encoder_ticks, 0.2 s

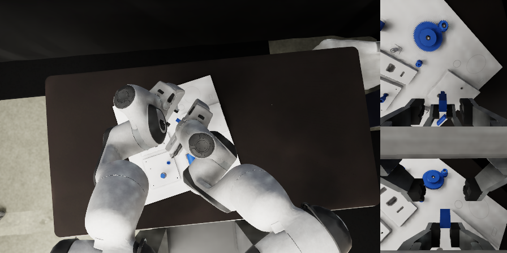R joints 20 28 5 -128 -23 178 38, 534 34 102, 33 17 -93, 77 -62 16, 11. L joints -9 26 -4 -117 -32 137 7, 558 71 125, -11 -38 -92, 77 -61 16, 43. Camera 402 23 1285, 10 -1 -99, -10 -99 0
2279,2367,2100,588,1791,4071,2486,11,1946,2346,1997,716,1680,3604,2132,43

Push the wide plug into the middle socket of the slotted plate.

2279,2367,2100,588,1791,4072,2486,7,1938,2360,1994,714,1677,3625,2131,42
